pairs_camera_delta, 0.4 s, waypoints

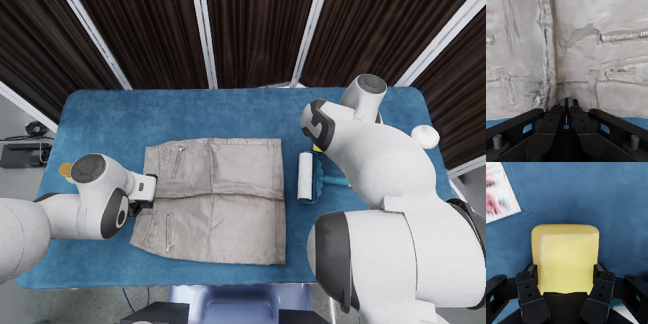R 304 -67 922, 0 36 93, -22 91 -35, 58. L -319 124 842, -1 34 94, -5 94 -34, 1. Camera 861, 1 -34 -94

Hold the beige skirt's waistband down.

R: position x=-1 y=-3 z=+3 rotation rx=+1.0 ry=-0.5 rz=+0.2 grip=+27 | L: position x=+0 y=+4 z=+6 rotation rx=-0.1 ry=-0.4 rz=-1.3 grip=-1
